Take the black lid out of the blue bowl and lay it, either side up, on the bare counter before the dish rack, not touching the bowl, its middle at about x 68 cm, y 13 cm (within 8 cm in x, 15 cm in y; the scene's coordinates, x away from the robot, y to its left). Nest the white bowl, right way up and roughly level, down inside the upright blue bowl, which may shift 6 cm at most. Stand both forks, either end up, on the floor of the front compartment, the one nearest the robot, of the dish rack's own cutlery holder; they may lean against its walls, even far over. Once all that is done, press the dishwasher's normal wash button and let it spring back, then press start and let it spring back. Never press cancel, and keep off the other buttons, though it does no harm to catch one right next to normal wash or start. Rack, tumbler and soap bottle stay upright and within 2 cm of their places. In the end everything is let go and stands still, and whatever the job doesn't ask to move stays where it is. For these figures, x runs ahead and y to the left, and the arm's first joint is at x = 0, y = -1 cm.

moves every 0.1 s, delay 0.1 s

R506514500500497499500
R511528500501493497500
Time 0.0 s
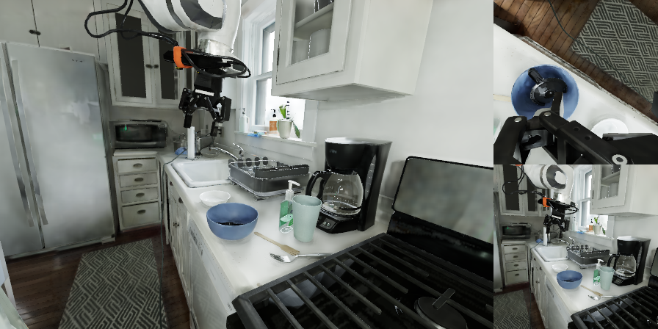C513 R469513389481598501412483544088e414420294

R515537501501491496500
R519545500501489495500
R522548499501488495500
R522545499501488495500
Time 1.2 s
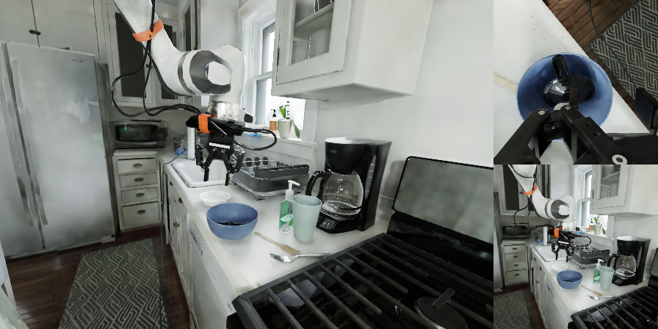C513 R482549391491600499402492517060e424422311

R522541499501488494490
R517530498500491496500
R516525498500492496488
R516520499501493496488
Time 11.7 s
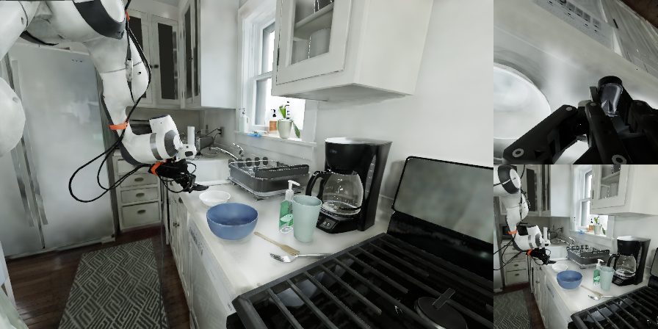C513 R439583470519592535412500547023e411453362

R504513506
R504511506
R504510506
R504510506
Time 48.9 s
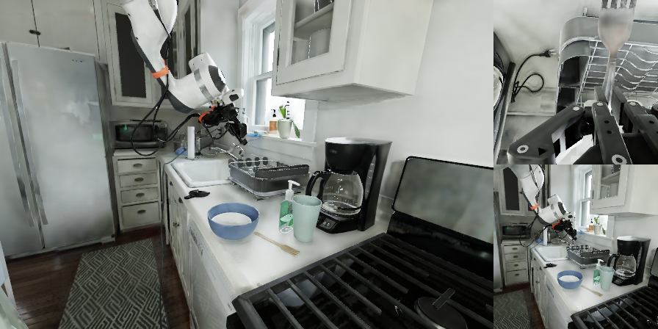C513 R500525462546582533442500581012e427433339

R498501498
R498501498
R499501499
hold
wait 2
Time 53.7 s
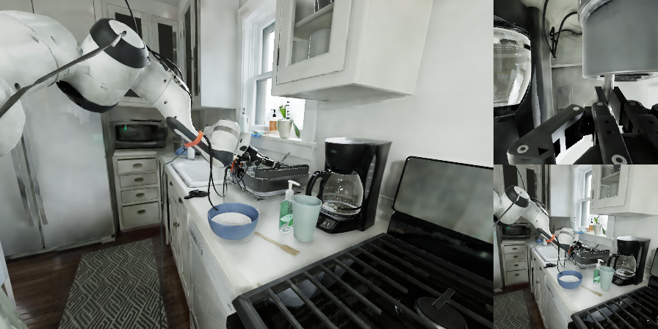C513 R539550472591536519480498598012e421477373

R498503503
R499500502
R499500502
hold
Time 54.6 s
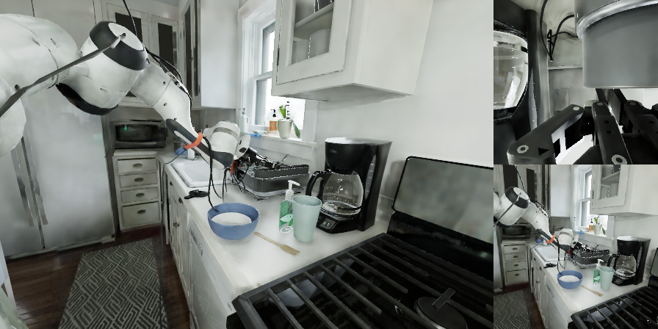C513 R538551472591536520479498598016e420478374

R501500501500500500507
hold
hold
hold
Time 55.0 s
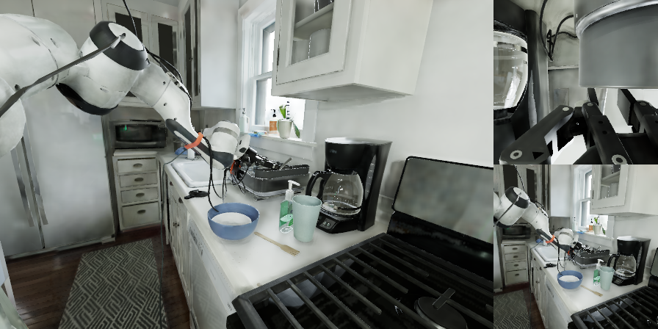C513 R538551472591536521479498598027e420478374

hold
hold
hold
hold
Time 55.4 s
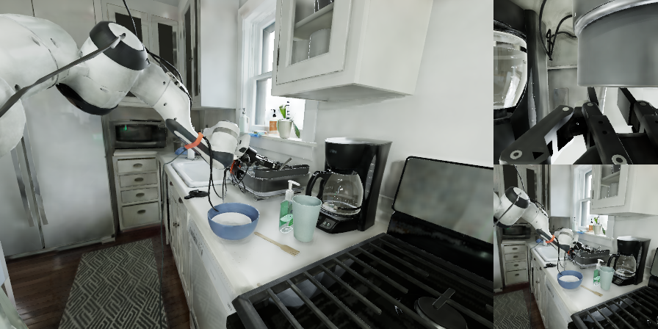C513 R538551472591536521479498598027e420478374

hold
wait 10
R484484495
R469469490500501501500
R458469479500502504500
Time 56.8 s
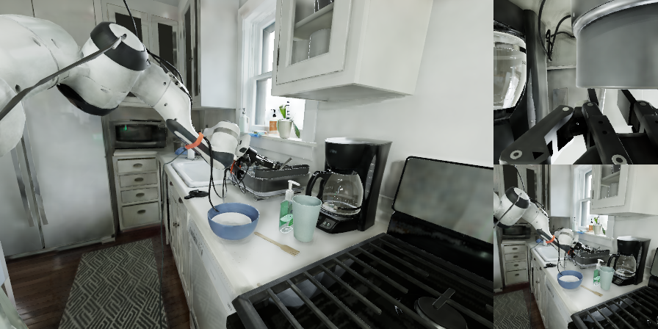C513 R538550473591536521478498598027e420477373

R453474465499503507500
R456485454498504508500
R459497445497505511500
R462504441496505512500
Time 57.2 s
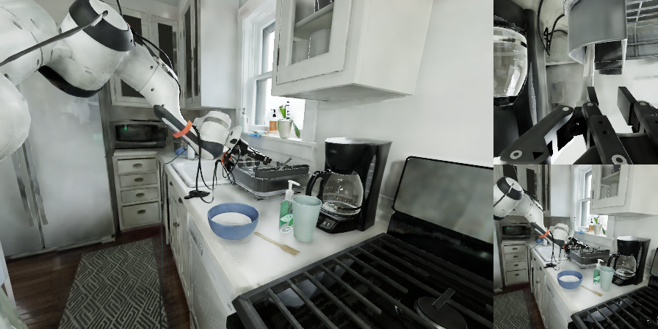C513 R527543471589540522478496597027e413467370

R462508439497505513500
R469506450497504511500
R467507450497503511500
R466507450497503512500
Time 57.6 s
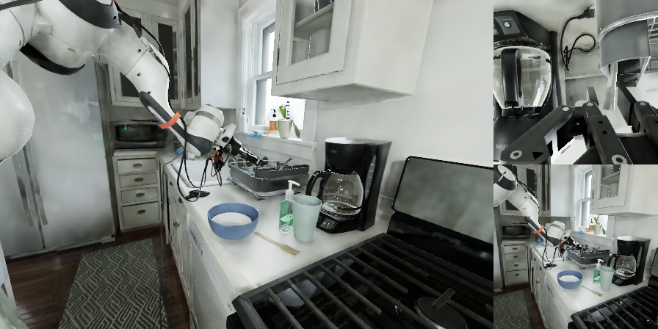C513 R519545460586548518482495598027e409457365

R462509447497503513500
R468507455497502511500
R467507453498502512500
R467508450498502513500
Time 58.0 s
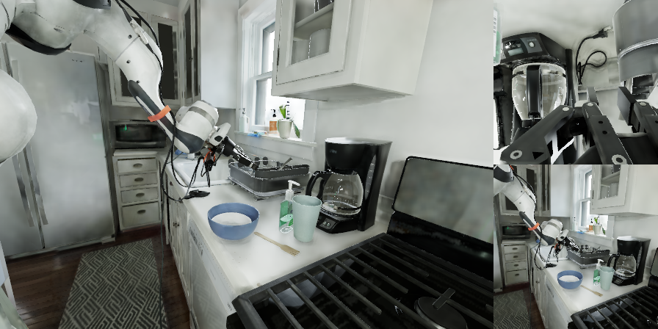C513 R512547451582555515485495599027e407449359

R465510446497503514500
R466512441497503516500
R468513438497503517500
R472512442498503517500
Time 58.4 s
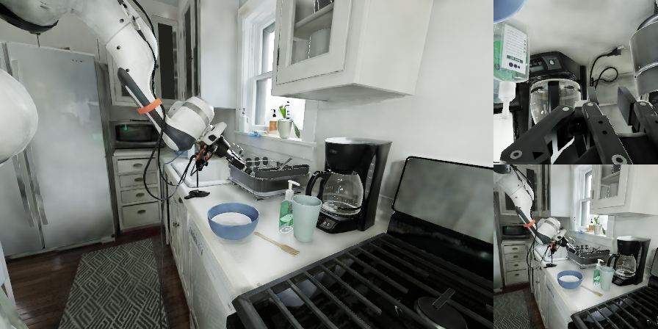C513 R506550440577563512487496599027e408442352

R477514441498503518500
R481516440499503519500
R485516446499503518500
R493516446499503518500
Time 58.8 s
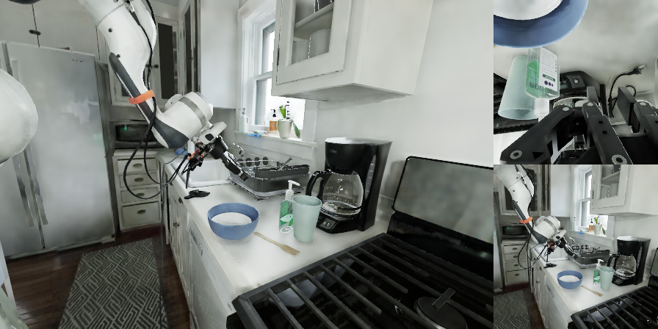C513 R503553427569572509490497600027e412435344

R498517446499503519500
R500516450500503518500
R505517450500503517505
R508516451500503517505
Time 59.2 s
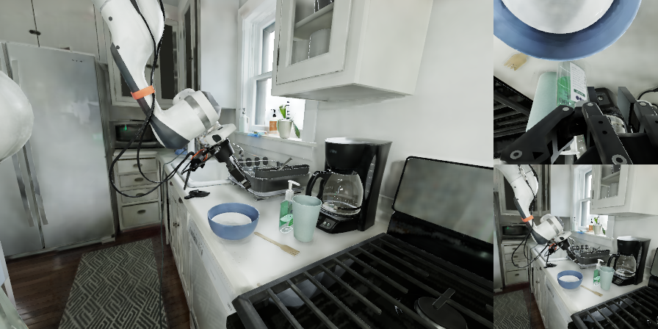C513 R506556414559581505494498600028e418431338

R511517452500503517500
R504513464501502513500
R506513465501502513505
R507514463501502513505
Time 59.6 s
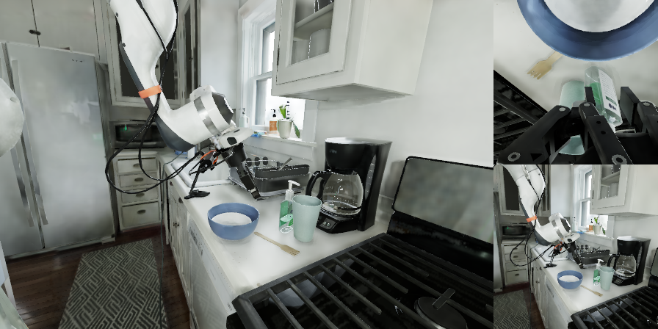C513 R513560403549587502497499600033e425430334

R511516459501503515500
R508512465501502512500
R510513464501502512505
R510514464501502512505
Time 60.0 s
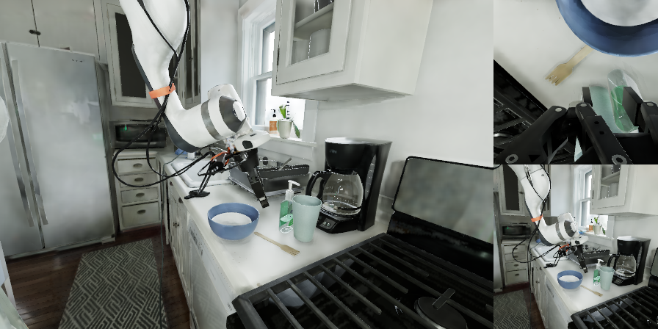C513 R519563394539592500499500600038e430430332

R512517462501503513500
R514526467500503512500
R514534475499503510500
R510536484498502508500
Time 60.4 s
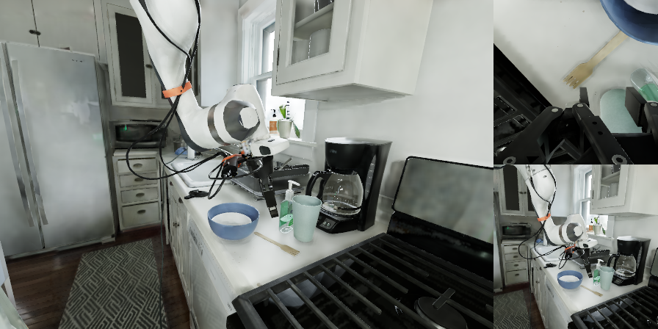C513 R524567385530595501501498600042e436431330

R506539495498502506500
R503537501498502504500
R502533504499502503500
R502529504
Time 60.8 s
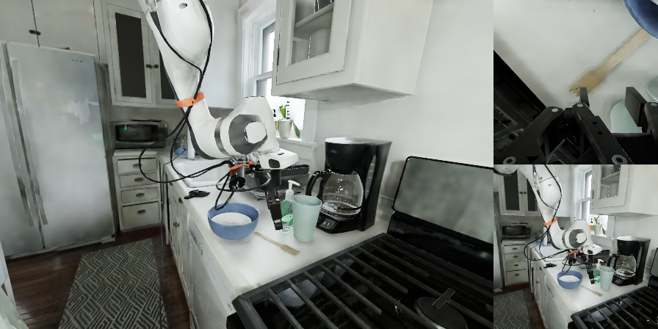C513 R527575384525597500501500600042e441435334

R503524502
R503520500
R503518498
R502516497
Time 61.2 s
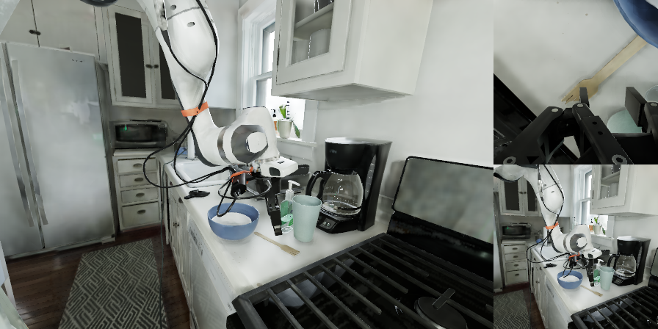C513 R528580387524597499501500600042e444439338

R501515497
R501515497
R500514497
R500512496
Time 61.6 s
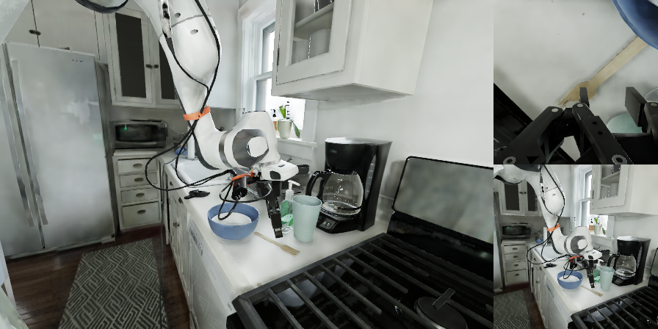C513 R528583388524597499501500600042e445441340

R500510495
R500508494
R499507494
R499506494
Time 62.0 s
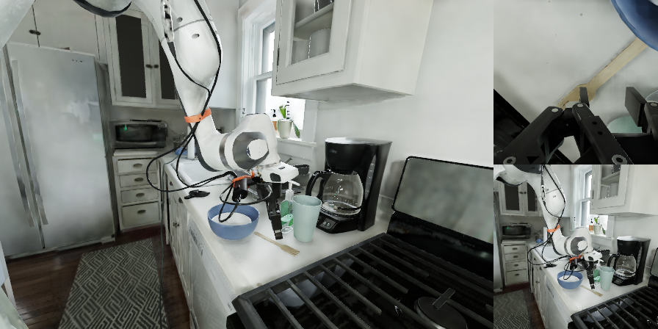C513 R528584388524597499502500600042e445442341

R498504495
R498502496
R498500497
R498499498
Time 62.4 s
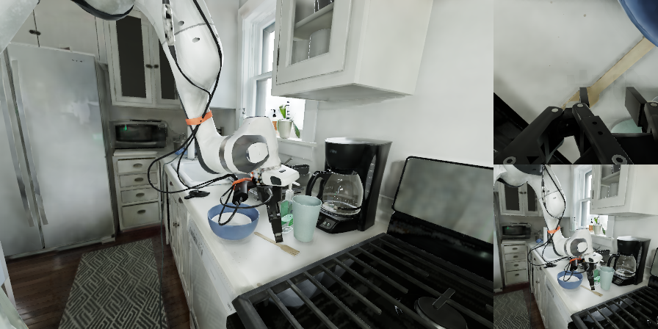C513 R529586387524597499503500600042e446443341

R498499498
R498499498
R498498499
R499498499
R499497499
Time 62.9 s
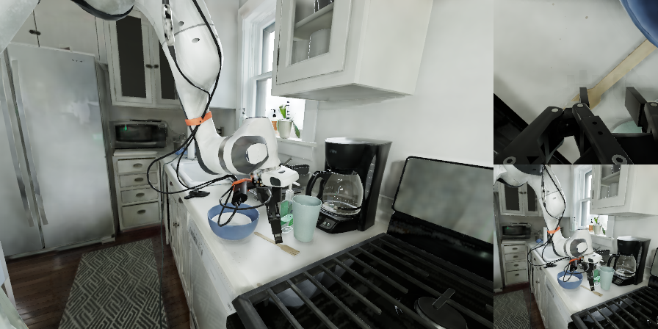C513 R528586387524597499503500600042e446443341

R499497500
R499497500
R499498499
R499498499
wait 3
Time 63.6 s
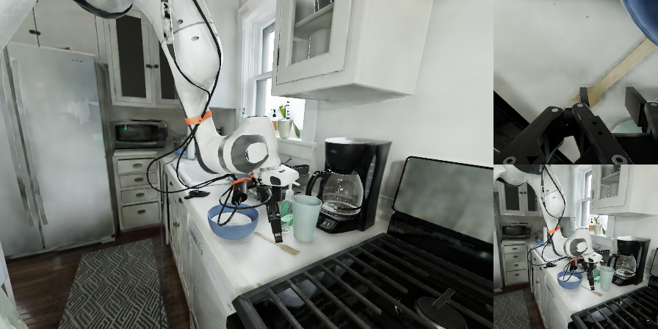C513 R528585386524597500503500600042e446442341

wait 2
R495503496500506503507
R492505492501511505507
R491505491501512505506
R490505490501515506506
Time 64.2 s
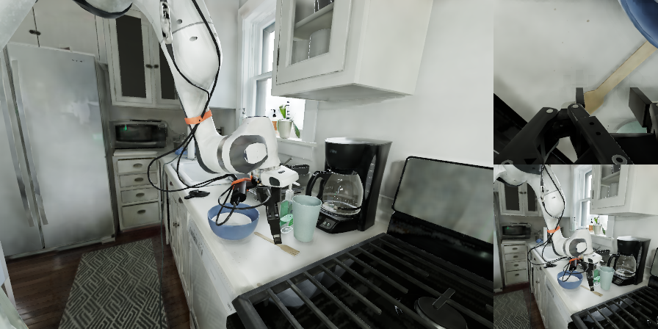C513 R527586385522597499507499600050e446442341

R490505491501516507506
R491504491502516508506
R493504494502519509506
R494504496503521510506
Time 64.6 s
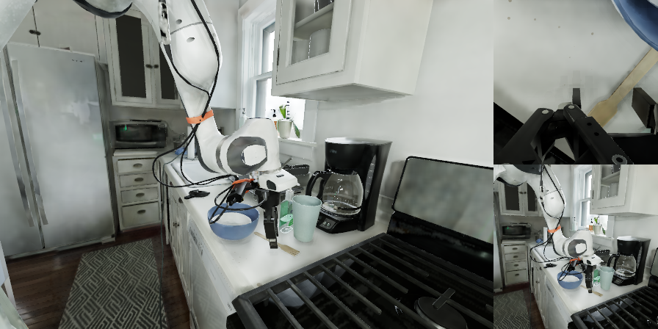C513 R525588382517598498520498598056e446442341

R496505500503523511512
R499505504503524511507
R501505507503524511511
R503506508503525511506
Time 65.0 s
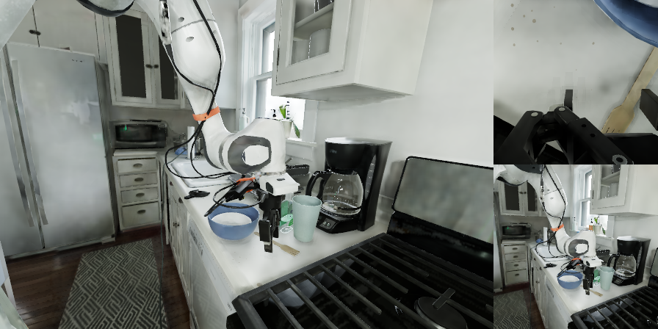C513 R523588380509600498540498592069e447442340

R504507508503518509505
R505508507501512506500
R504508507500507504500
R503508507500505504500
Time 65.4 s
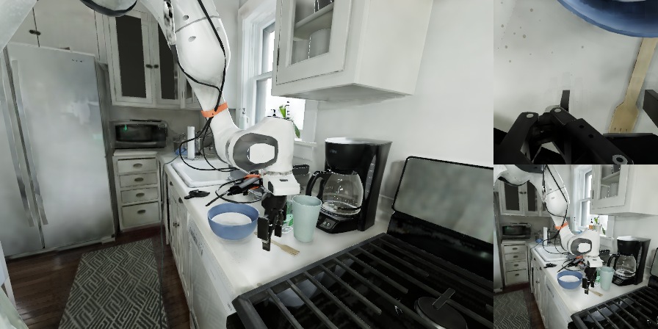C513 R523588381503600500553499585075e448442339

R502508507500504503500
R503508506500503503500
R504507505500502502500
R504505503
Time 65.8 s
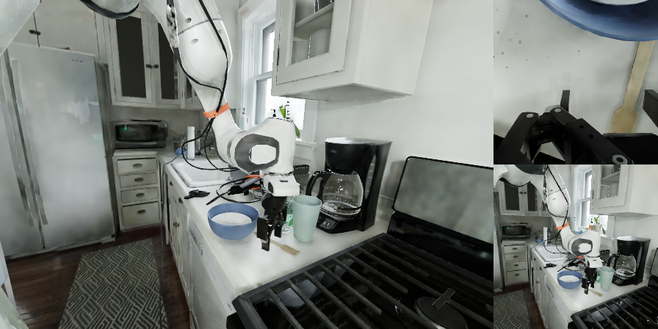C513 R523589382501600500556500583075e449443339

R503503501
hold
hold
R498498500
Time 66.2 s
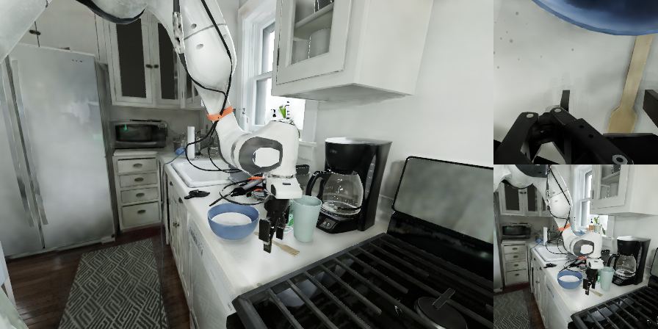C513 R524591383500600500556500583075e451445340

R498498500
R498498499
R498498499
R498498499
R498498499
R498498499
R498501499
R499504498
R499505498
R499507498
R499508498
R499509499
R500510499
R500511499
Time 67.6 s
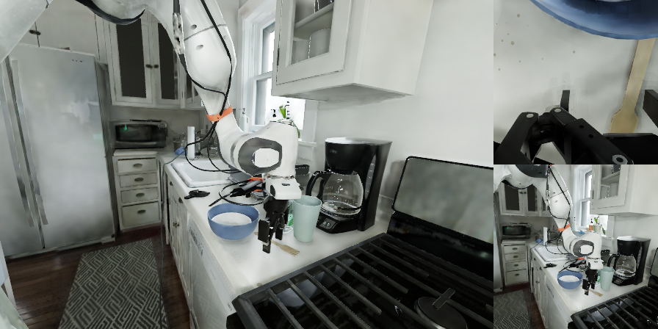C513 R524591382499600500556501583075e451445340

R501511499
R502511500
R503511500
R504509500
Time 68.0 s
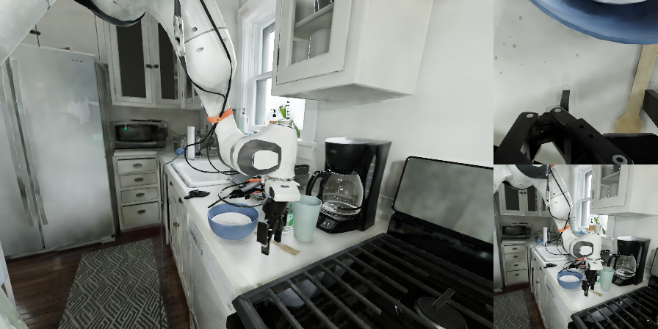C513 R523592382499600499556502583075e451445340

R505508501
R505507501
R505507501
R505507501
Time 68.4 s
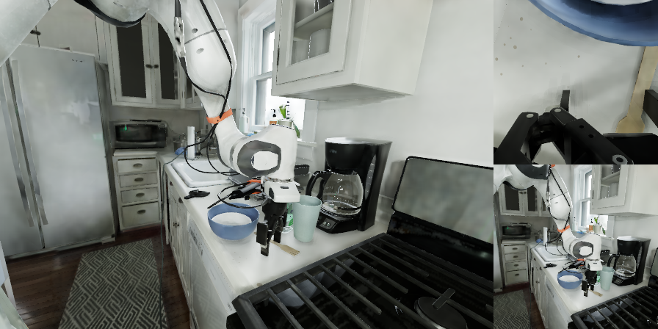C513 R523593382498600499556502583075e452446341

R505507501
R503506500
R502506499
R501506498
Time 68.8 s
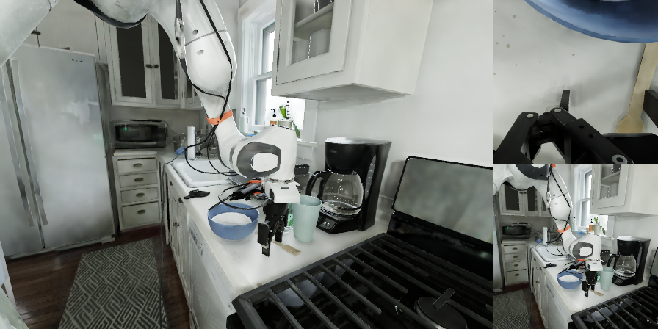C513 R524593383500600500557500582075e452446341

R500505498
R500505498
R499505498
R499505498
R499505498
R499505498
R499505498
R499505498
R499505498
R499502498499500501491
R499500498499500501491
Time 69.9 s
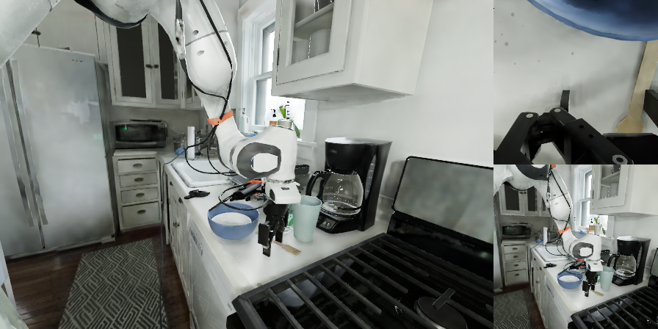C513 R524593383500600501556499583075e452446341

R499499498499500501484
R497500494498500501491
R496499494498500501483
R495500493498500502490
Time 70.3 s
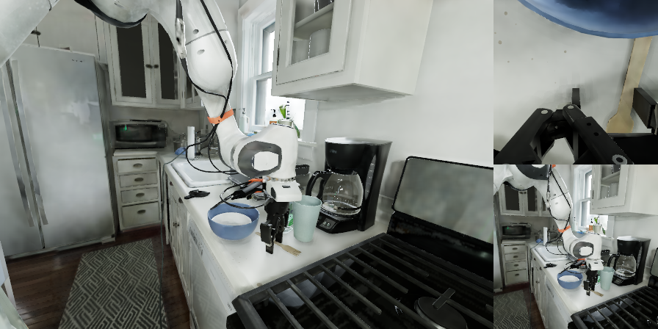C513 R525592384501600502556498583056e452446341

R495500493498500502481
R492498491498500502489
R492497491498500502479
R500500500500500500488
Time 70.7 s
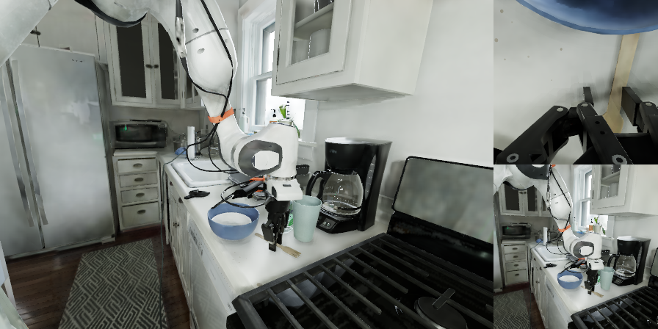C513 R526592384502600502556497583035e452446340

R500500500500500500489
hold
hold
hold
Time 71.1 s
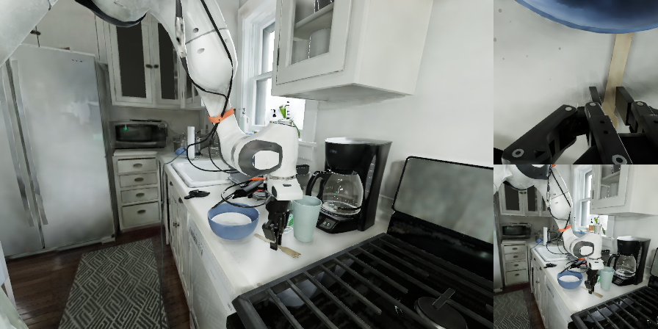C513 R527591385502600503556497583023e452446340

R498502497
R496503495499500501500
R494503491
R492503487498500502500
R490503483498500502500
R487503479497500502500
R487503478497500503500
R486503478497500503500
R487502480497500503500
R487502481497500503500
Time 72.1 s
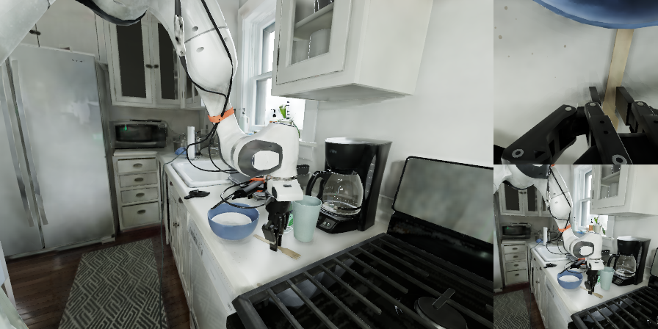C513 R526591383502600502556497583024e452445340

R488498484497500503500
R489494487497500503500
R490491488497500503500
R491489490497500503500
R491488490497500503515
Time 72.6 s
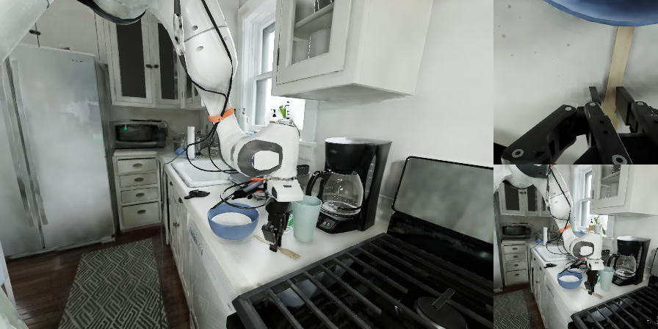C513 R526591382502600502556497583024e452445339

R491488491497500502515
R492488492497500502513
R493487494497499502500
R493487495
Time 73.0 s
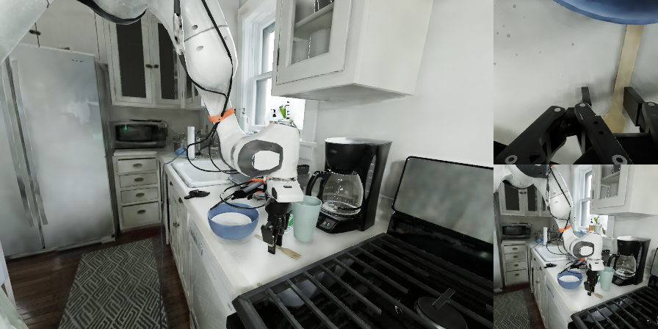C513 R526592382501600502557498582039e452445339

R493487495
R495487496
R496489498
R497492499
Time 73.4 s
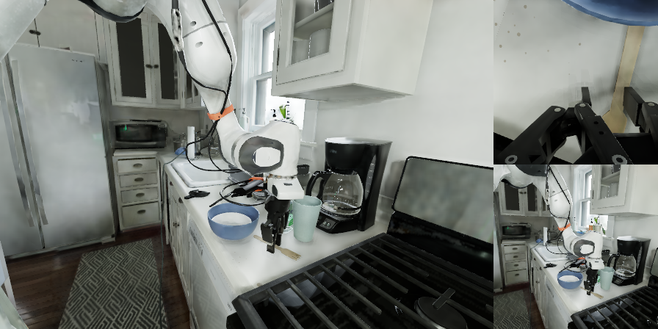C513 R524590380499600500555501583039e451444339

R498496499
hold
hold
R501502500
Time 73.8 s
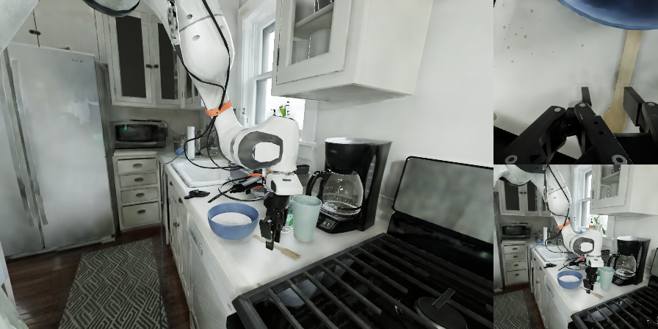C513 R523588380499600499556501583039e450442338

R502502501
R502502501
R502502501
R502502501
R502502501
R502502501
R502502501
R504503504501500499506
R506504506501499499506
R507506508501498499511
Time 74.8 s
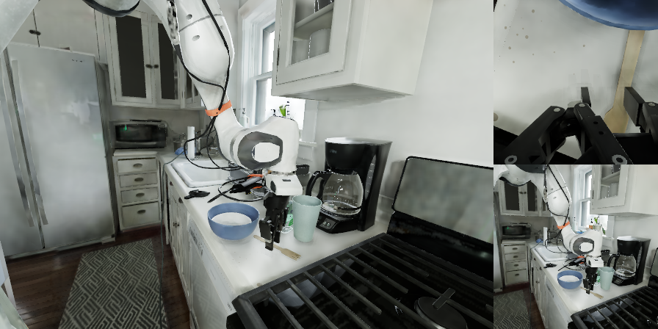C513 R523588380499600499556502583042e450443338

R509507510501498499506
R508508510
R507508510
R506509508
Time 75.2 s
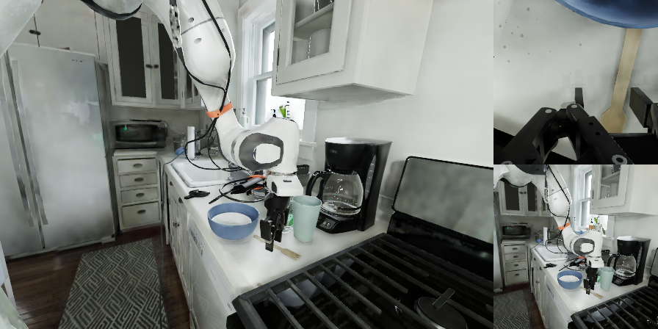C513 R524589381499600499556502583051e450443339

R505509508
R505509507
R505508507
R505508507
